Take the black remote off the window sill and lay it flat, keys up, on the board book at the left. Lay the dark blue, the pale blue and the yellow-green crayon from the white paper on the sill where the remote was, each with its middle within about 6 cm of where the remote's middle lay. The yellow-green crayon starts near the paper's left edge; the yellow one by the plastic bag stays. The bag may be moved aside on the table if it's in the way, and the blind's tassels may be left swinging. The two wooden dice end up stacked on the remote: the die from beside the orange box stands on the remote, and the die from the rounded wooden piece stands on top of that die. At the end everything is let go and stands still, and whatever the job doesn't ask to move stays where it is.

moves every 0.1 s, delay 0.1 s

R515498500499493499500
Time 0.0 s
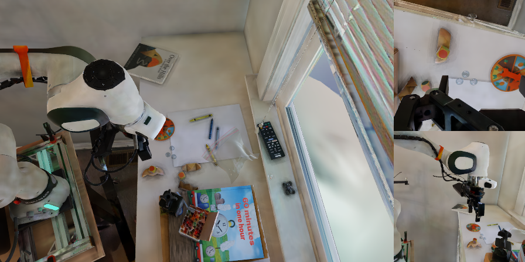C563 R465682333503600507470494595088e346595304

R529497499498487498500
R543495499497481497500
R553495498497478497500
R558495497496477497500
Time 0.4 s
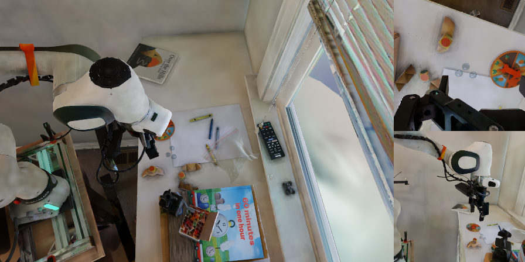C563 R470681334505600507459496591088e350594305

R560495497496477497500
R560495497496477497500
R559495498496476496500
R559494498496476496500
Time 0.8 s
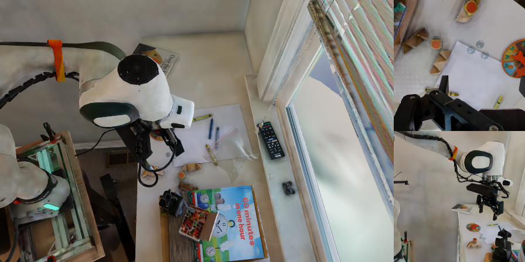C563 R485680333506600505440500580088e363593309

R559494499496476496500
R559493500497476496500
R559493501498476497500
R559494502498477497500
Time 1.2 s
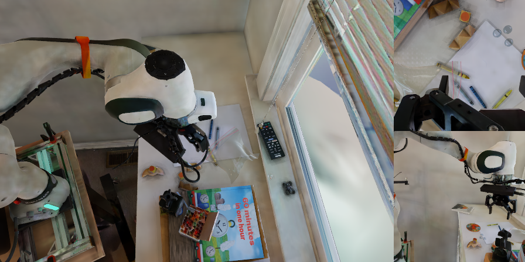C563 R499678333510600502423506563088e375594313

R559494501498477497500
R558494502497477497500
R557495502497476497500
R557495502497476498500
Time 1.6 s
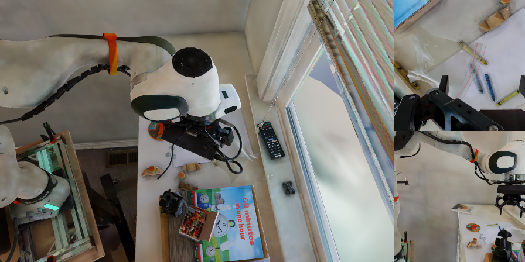C563 R514676333513599502411511544088e386597318

R556496502498476498500
R556498502498476498500
R556499504498476498500
R556500506497476499488
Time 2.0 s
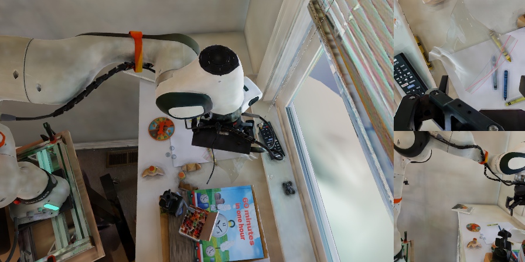C563 R529676334517599502404516522088e398602322

R556501509498476499488
R554502510498477498482
R549503510499480498492
R542503508499483499493
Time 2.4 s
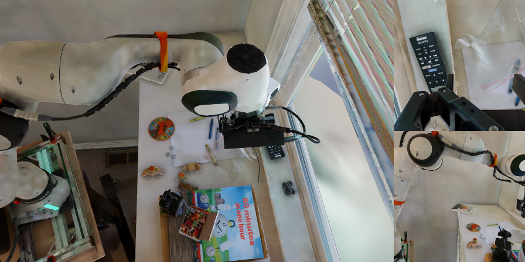C563 R543676336519598502402519499072e410610324

R530501506500488500500
R525500506501490500493
R521500506501491500493
R519499506501491499494
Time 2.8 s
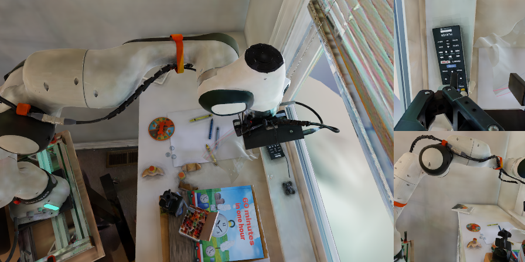C563 R551677338519598502403519487064e418617325

R517500505501492500500
R515500505502493500500
R514501505502493500500
R514501504502493500500
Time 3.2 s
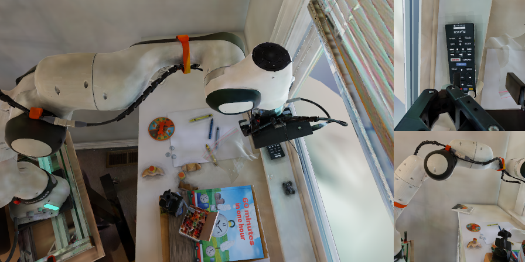C563 R555678339520598503404520480061e422621325

R514501504502494500500
R511500504502495500500
R508500503502497500500
R505499503502497500500
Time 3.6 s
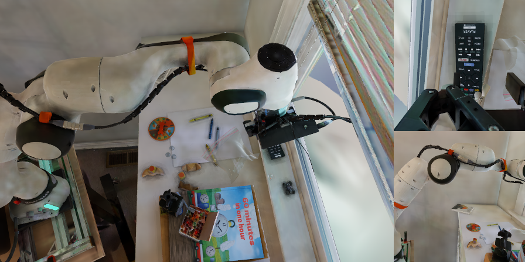C563 R558678340521598503405521476061e425624325

R502499502502498501500
R501499502502498501500
R501499502503498501500
R502499501
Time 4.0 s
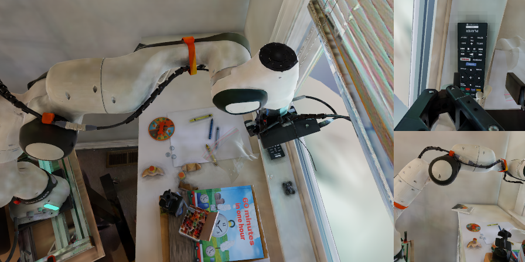C563 R558678340520598504405521475061e425625325

hold
hold
hold
R499501502
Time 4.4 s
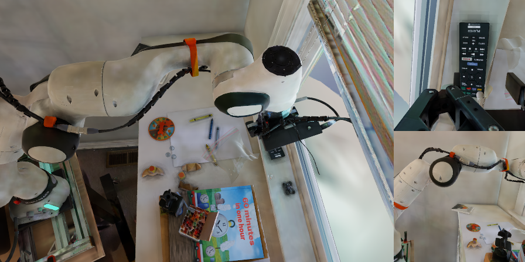C563 R559678340520598506406521475061e426626324

hold
hold
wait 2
R504509500499501501500
R510519500499500502500
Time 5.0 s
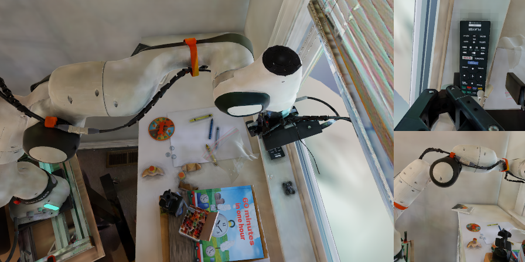C563 R559678340520598506406521474061e427627324

R510518500
R513522499499501502500
R514521499
R513519499499501501500
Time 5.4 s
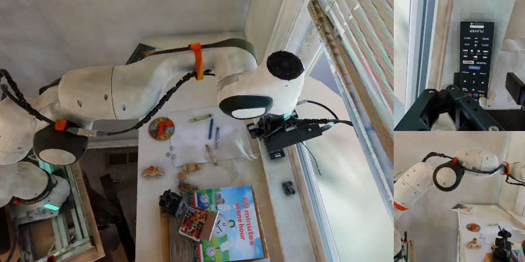C563 R561684340517598505405518474061e430631325

R511513500
R508511500
R506509501
R504508500
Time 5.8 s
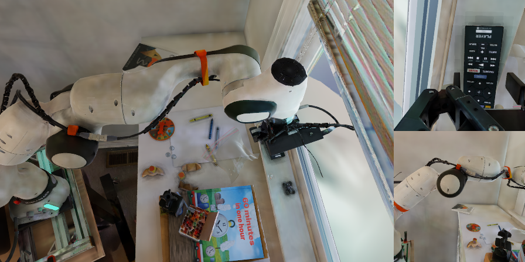C563 R563689340516599504405517473061e433637325

R504508500
R504509500
R505510500
R505510500
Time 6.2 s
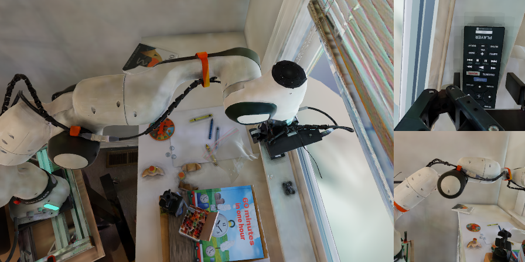C563 R563691340515599504405516473061e433638325

R505508500
R504505500
R503503500
R503502500
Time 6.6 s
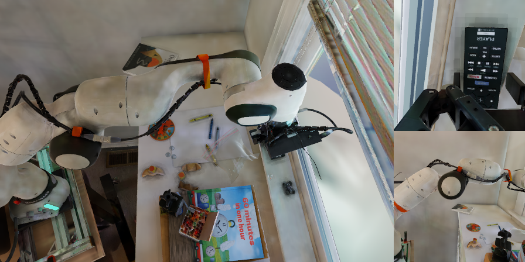C563 R563693340515599504405516473061e434639325

R503501500
R503502500
R502502500
hold
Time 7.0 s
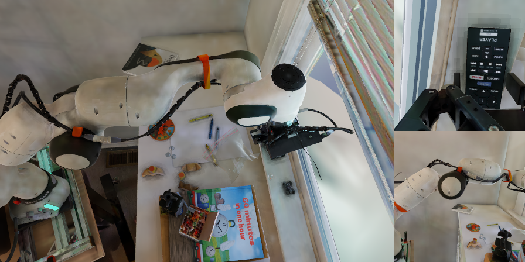C563 R564693340517599504405517473061e434639325

hold
R498498500
R498497500
R498497500
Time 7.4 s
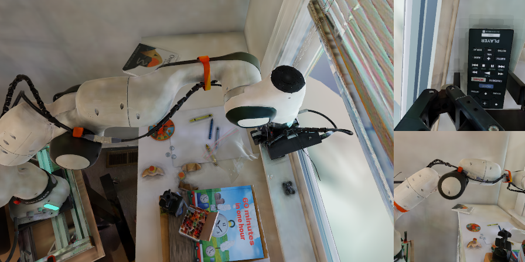C563 R565694340517598505405518474061e434639325

R498497500
R498498500
R498499499
R498500499
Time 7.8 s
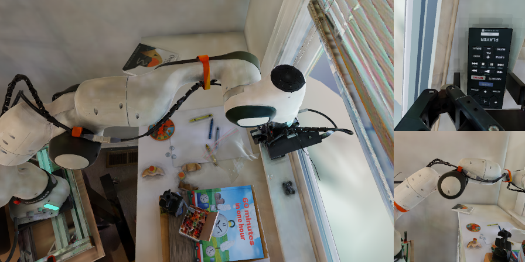C563 R564693341517598505405518475061e433638325

hold
hold
hold
hold
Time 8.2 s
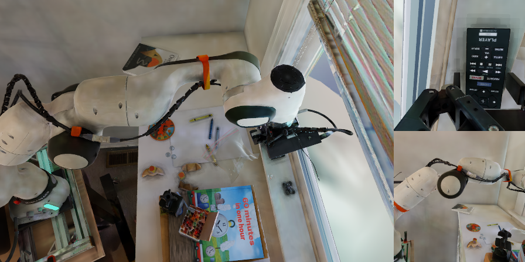C563 R564693340517598505405518475061e433638325

hold
hold
hold
hold
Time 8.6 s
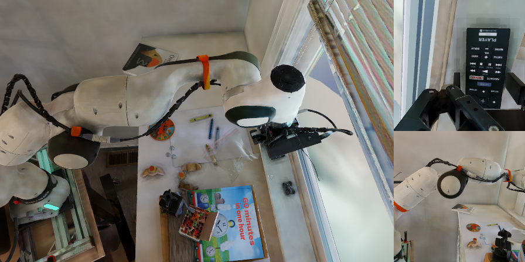C563 R564693340517598505405517475061e433638325

hold
R500500500500500500460
R500500500500500500460
R500500500500500500460
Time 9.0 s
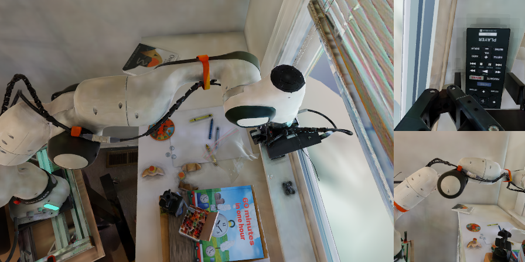C563 R564693340517598505405517475054e433638325

R500500500500500500460
R500500500500500500460
R500500500500500500460
R500500500500500500460
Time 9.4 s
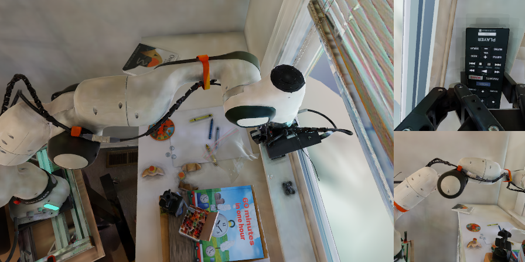C563 R564693340517598505405517475046e433637325

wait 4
R495489500
R490478500
R478474500500502500490
R467474500500504501490
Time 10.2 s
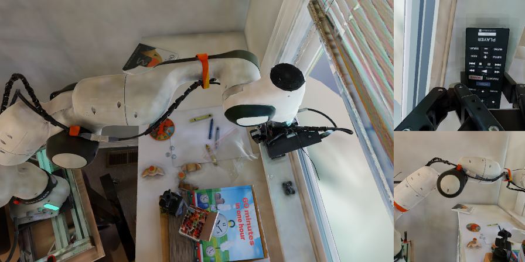C563 R563691340517598505405518475046e432635325

R456480502500505501490
R450485503500507500490
R447492507500507500490
R446496511500508500490
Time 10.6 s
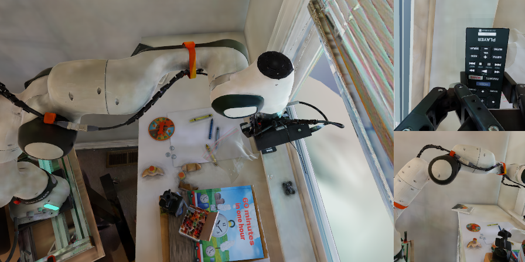C563 R554685342517599504404517478046e423623326

R450500518500508500490
R455502522500508499490
R460503526500508499490
R465503527500508498490
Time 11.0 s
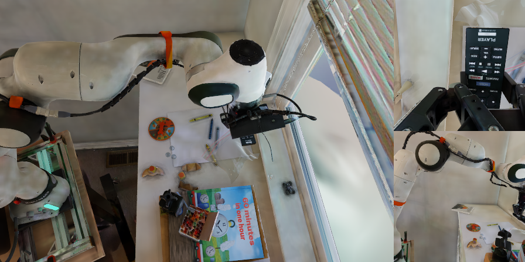C563 R540685350515599503403516484046e411611327

R468502527500509498490
R470501527500509498490
R472501527500509497490
R473500527500509497490
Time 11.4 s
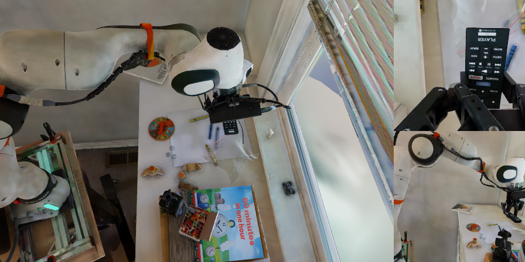C563 R529688360515599501402515490046e403606329

R474500528501508497490
R474499529501508497490
R475499529501508497490
R476498529501509498490
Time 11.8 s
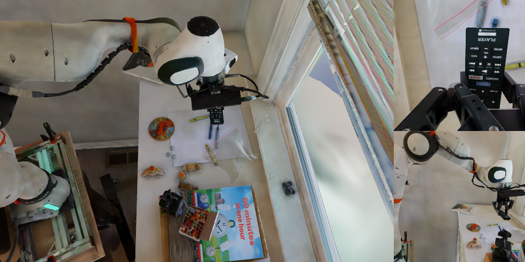C563 R518690371515599500401515496046e397603330

R476498529501509498490
R477498529501509497490
R478498530501509497490
R478499530501509497490
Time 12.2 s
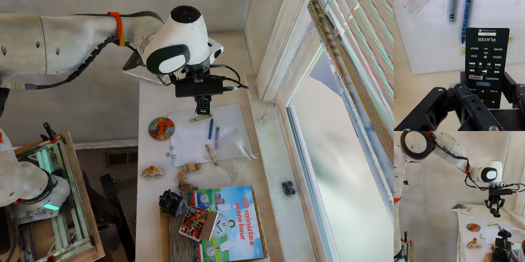C563 R508692381515599499401515502046e392601331

R479498531501509497490
R480498531501509497490
R480498531501509497490
R481498531501509497490
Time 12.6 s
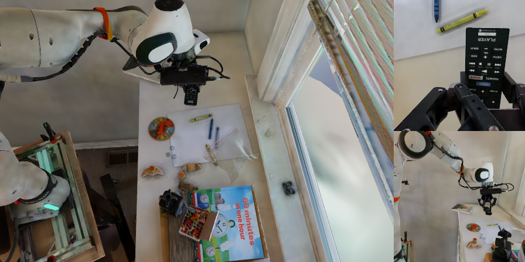C563 R498693392515599497402515509046e389600332

R481498531501509497490
R481498531501509498490
R482498532502509498490
R482498532502509498490
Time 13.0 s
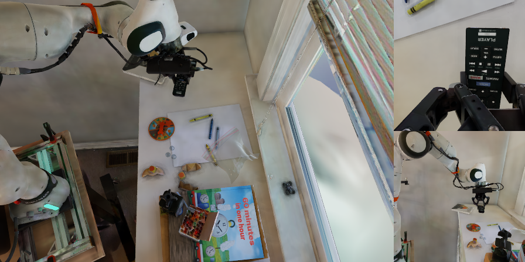C563 R489695402515599496402516515046e386599333

R482498532501509498490
R482498532501509498490
R482499533501509498490
R482499533501509498490
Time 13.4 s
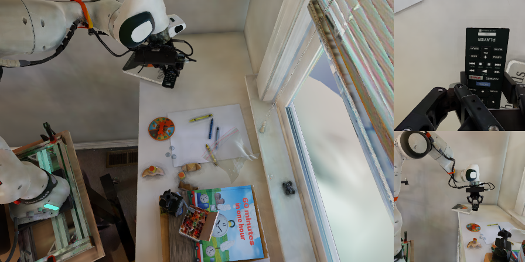C563 R479697413516599496404516521046e385599335

R482500533500509499490
R483501534500509499490
R483502535500509499490
R485503536500510499490
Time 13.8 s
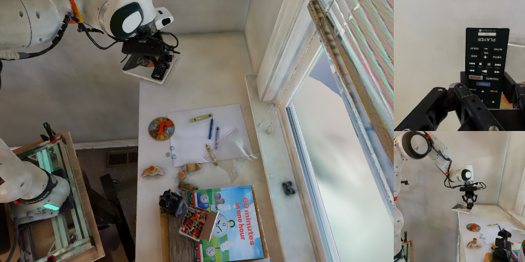C563 R469698423516599496405517526046e383600337

R495501526499508500490
R499504524499507500490
R503506522499507500490
R503507522499507499490
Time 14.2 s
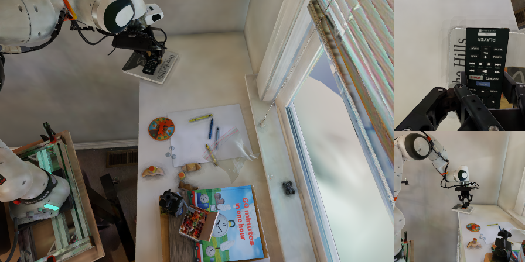C563 R461700430516599495406517531046e382600340

R506505518499506499490
R508506516500505499490
R511506514500504499490
R513506513500504499490
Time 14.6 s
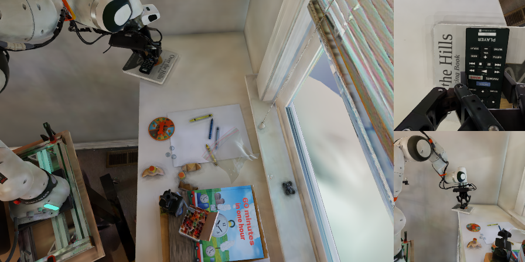C563 R457703433516599494407517533046e383601342

R514506513501503499490
R514506514501503499490
R514505514502503499490
R514505514502503499490
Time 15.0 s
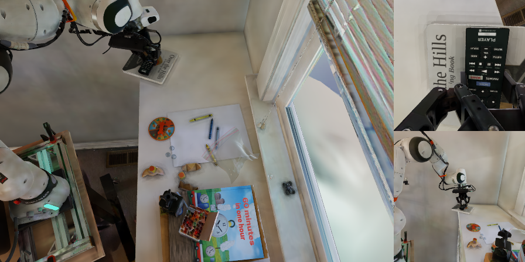C563 R456706434515599493407517534046e383602344

R514505514502503499490
R514503512501503499490
R515501511501503498490
R515500511501503498490
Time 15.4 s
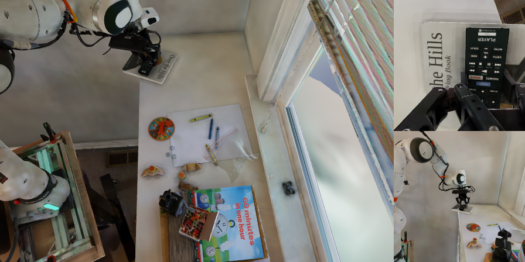C563 R456708435515599493407517534046e384602344

R515500511501502499490
R515501511502502499490
R515501511502502499490
R515500510
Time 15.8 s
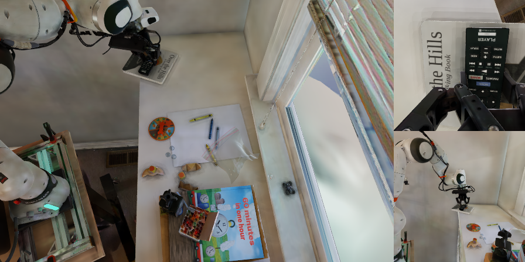C563 R456708435516599493408517534046e384603345

R513500508
R510500505
R506500502
R503500500
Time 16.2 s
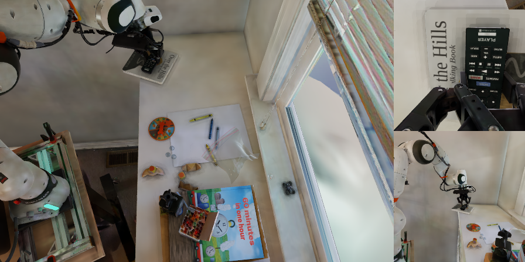C563 R459708438516598494408517535046e385604346

hold
hold
hold
hold
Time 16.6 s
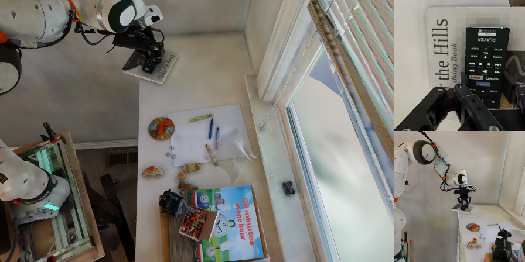C563 R460708438516598494408518536046e385604347

hold
hold
hold
hold
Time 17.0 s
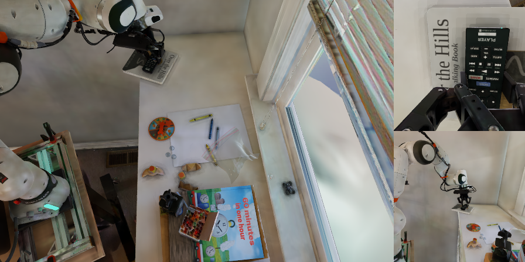C563 R460708438517598494408518536046e386604347

hold
hold
hold
hold
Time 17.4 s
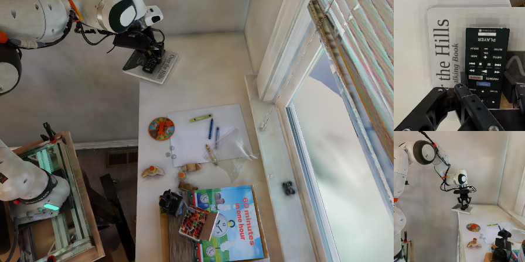C563 R460708438517598494408518536046e386604347

hold
hold
hold
hold
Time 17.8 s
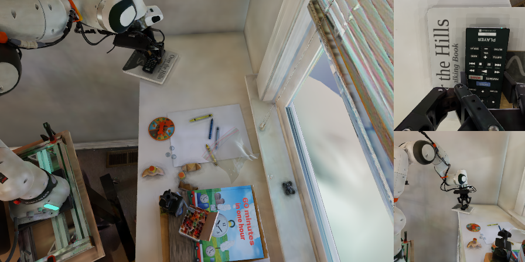C563 R460708438517598494408518536046e386604347

hold
hold
hold
hold
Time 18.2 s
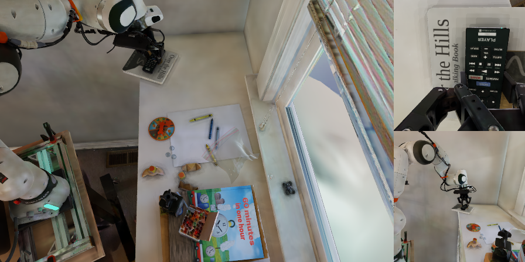C563 R460708438517598494408518536046e386604347

hold
hold
hold
hold
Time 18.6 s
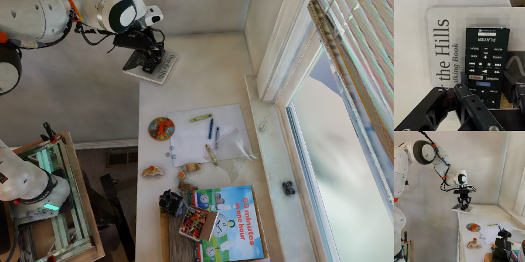C563 R460708438517598494408518536046e386604347

hold
hold
hold
hold
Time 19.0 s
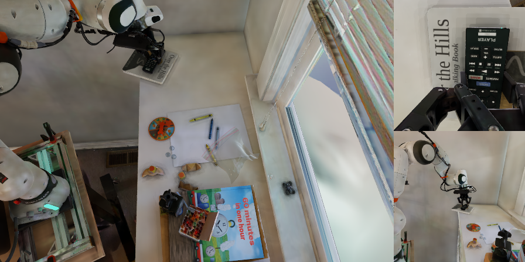C563 R460708438516598494408518536046e386604347

hold
hold
hold
hold
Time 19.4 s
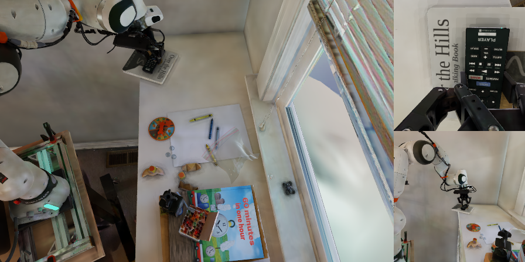C563 R460708438516598494408517536046e386604347

hold
hold
hold
hold
